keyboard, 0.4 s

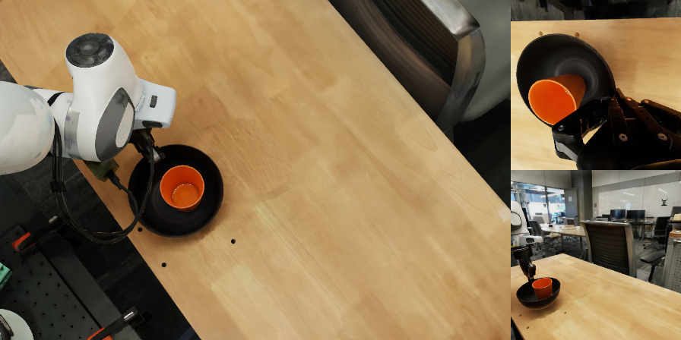R -188 1397 452, 13 98 -15, -59 20 78, 4. Camera 1478, 0 96 29, 100 0 0

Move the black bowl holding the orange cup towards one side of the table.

> f1 x3
